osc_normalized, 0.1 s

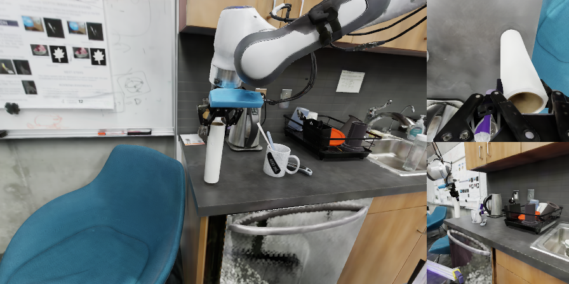R 610 210 188, 24 -9 -97, 37 93 1, 52. Camera 109 584 408, 75 -55 -38, -57 -82 7

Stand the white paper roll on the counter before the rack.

[-0.050, -0.063, 0.047, 0.000, 0.000, 0.000, 0.73]
